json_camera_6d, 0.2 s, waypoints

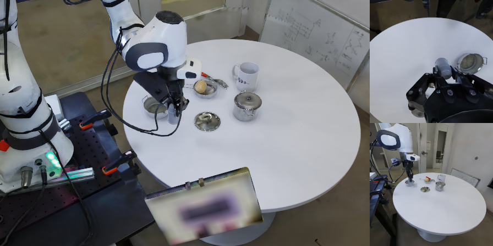R -37 -42 1027, 0 67 75, -63 -58 52, 38. Camera 862, -1 -67 -74
{"arm": {"position": [-0.037, -0.042, 1.027], "rotation": [-0.776, 0.471, -0.420, -0.631, -0.578, 0.517], "gripper": 0.038}}

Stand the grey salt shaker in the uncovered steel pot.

{"arm": {"position": [-0.057, -0.070, 1.042], "rotation": [-0.782, 0.468, -0.412, -0.623, -0.577, 0.528], "gripper": 0.000}}
